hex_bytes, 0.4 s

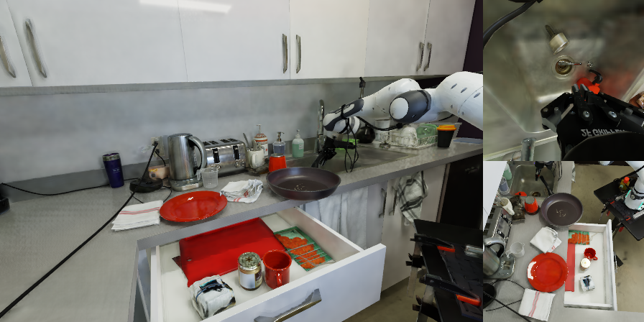R 466 371 1236, -30 94 17, -91 -23 -36, 12. Camera 381, -2 25 97, 100 7 0

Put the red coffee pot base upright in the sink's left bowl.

74FC2F57087B74372DDC3
